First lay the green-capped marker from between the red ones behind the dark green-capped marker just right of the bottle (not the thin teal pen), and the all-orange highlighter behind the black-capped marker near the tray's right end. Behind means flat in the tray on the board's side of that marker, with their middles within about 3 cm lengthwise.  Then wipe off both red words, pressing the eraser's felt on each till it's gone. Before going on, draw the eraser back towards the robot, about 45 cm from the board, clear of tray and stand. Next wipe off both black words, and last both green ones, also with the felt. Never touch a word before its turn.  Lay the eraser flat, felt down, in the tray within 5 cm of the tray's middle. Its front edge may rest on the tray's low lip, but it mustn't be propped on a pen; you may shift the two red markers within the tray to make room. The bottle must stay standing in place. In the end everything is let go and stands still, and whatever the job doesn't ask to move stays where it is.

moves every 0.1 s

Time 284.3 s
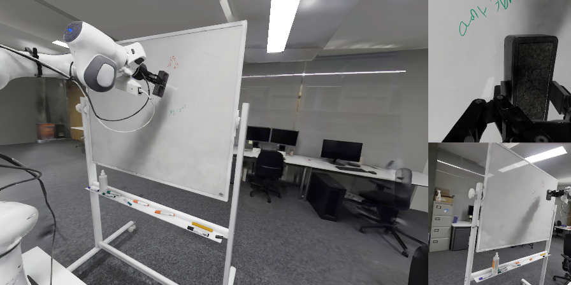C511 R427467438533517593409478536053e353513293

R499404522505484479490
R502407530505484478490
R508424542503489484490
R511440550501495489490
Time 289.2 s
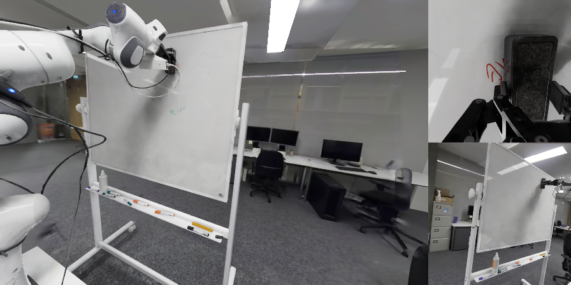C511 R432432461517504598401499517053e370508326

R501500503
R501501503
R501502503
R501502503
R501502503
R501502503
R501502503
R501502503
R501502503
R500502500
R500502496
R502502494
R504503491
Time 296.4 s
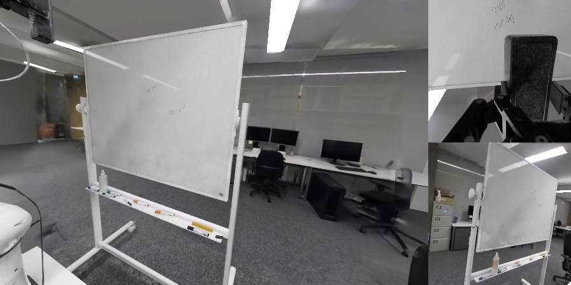C511 R373442362518504598402499518052e334550258

R500497500
R501497500
R501497500
R501498500
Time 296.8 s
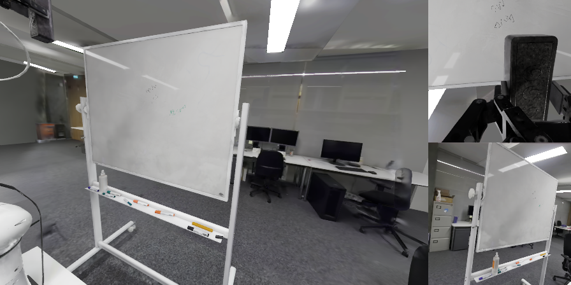C511 R373442362518504598402499518052e334550258

hold
hold
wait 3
R502505512
R503509524
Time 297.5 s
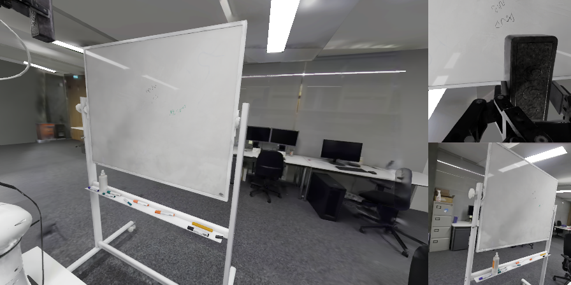C511 R373442363518504598402499518052e334549259

R507518548
R510524568
R512529583502501499490
R512532589
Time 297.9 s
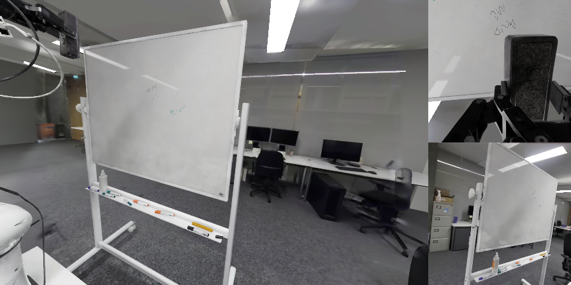C511 R376448381518506598402499518052e335545261

R512533589503501499490
R511533588503501499490
R511532586503501499490
R511532585
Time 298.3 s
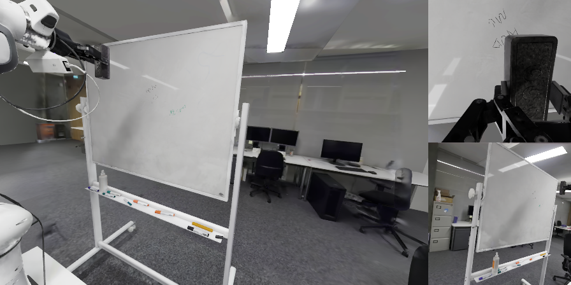C511 R380457408519505598402500519052e337535267

R511531585
R512530585503501500490
R514529585503501500490
R516528585503501501490
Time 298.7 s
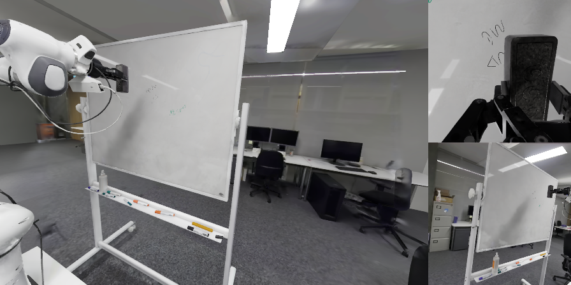C511 R383467434520505598402501520052e341523279

R518524583503501501490
R520519580503501501490
R520509569503501501490
R520501559504501501490
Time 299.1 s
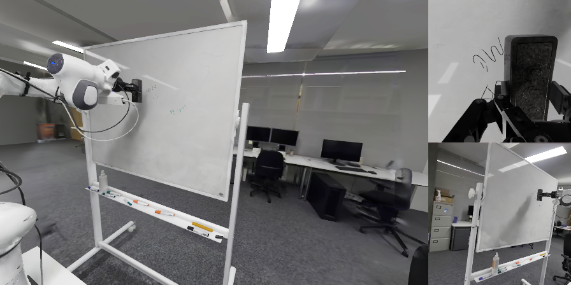C511 R387476458520506598402501520052e346512295

R518495541504501501490
R515492527504501501490
R511491512504501501490
R508490502504501501490
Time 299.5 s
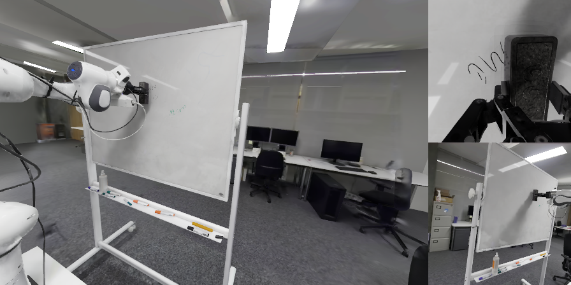C511 R390476469521505598402501521052e348507306

R506492496504501501490
R505493494503500501490
R505495494503500501490
R505496494503500501490
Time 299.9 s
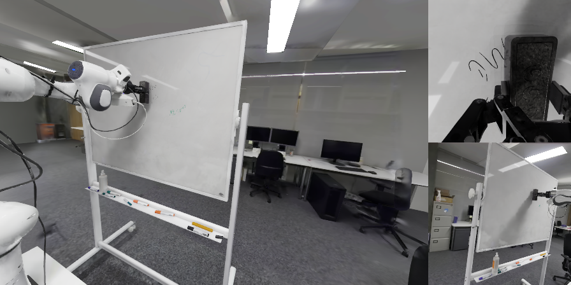C511 R390475469521504598402500521052e349507306

R504497494
R502498495
R500500496
R498501497
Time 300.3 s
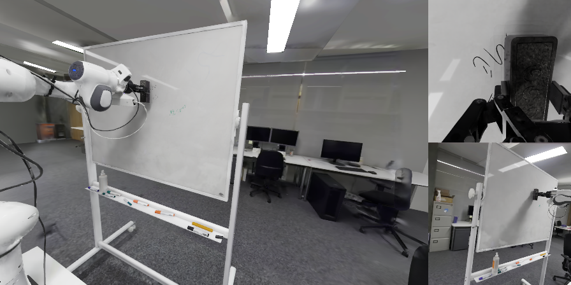C511 R392473468521503598402500521052e349507306

R498502497
R498503498
R499503498
R499503499
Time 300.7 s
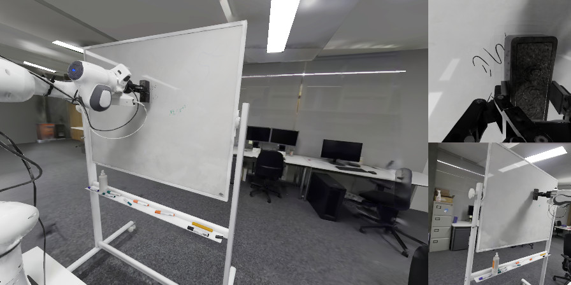C511 R391474468521502598402500521052e349507306

R499502499
hold
hold
R502500506
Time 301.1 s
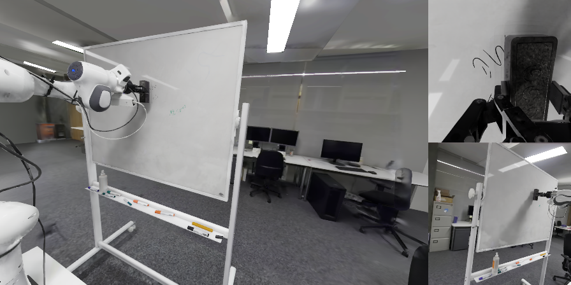C511 R391474467521503598402500521052e349508305

R505500512
R506500515
R507499516
R507497516
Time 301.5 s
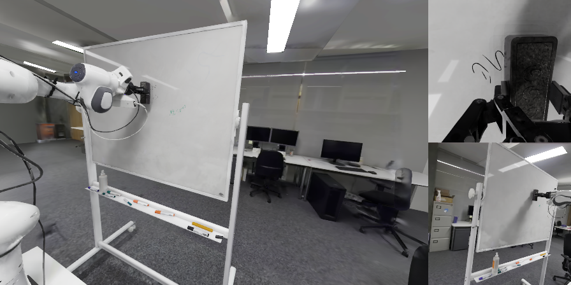C511 R392476469520503598402500520052e351507306

R507494516
R507493515
R507492515
R506492513
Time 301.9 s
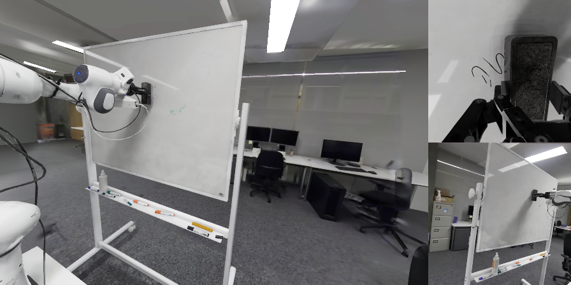C511 R392476471520503598402500520052e351507308

R505492511
R505492510
R505493509
R504493508
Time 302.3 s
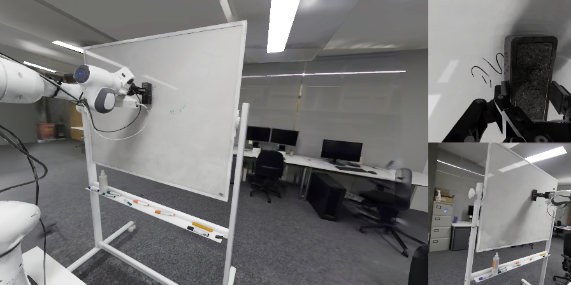C511 R392476472520503598402500520052e351507309

R504493508
R504494508
R503496506
R502498504
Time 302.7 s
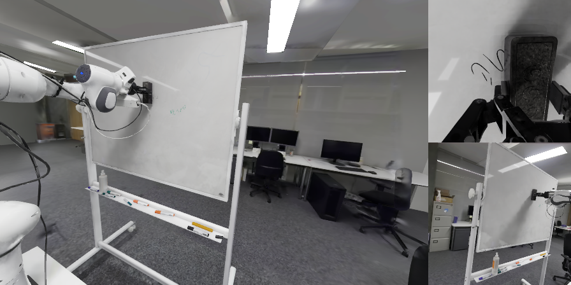C511 R393474473521503598402500521052e351506310

R502498503
R502499503
R502499503
R502500503
R502500503
R502500503
R502500503
R502500503
R502500503
R502500503
R502500500
R502501496
R506501495
R511501493
R515501492
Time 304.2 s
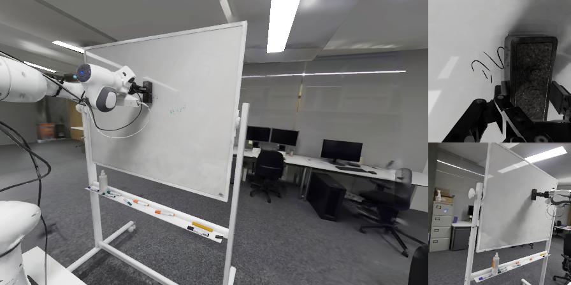C511 R393473473521502598402500521052e352506310

R519502490
R520503489
R520505489
R520506489
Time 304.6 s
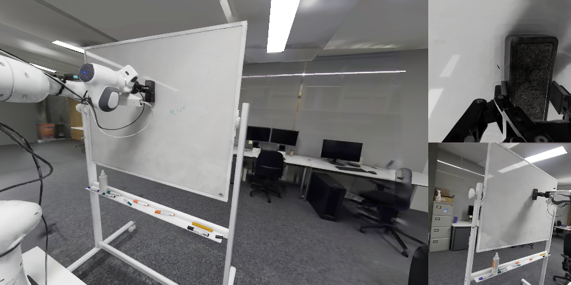C511 R398472471521501598402500521052e354507310

R519507489
R518508489
R517508490
R513509493
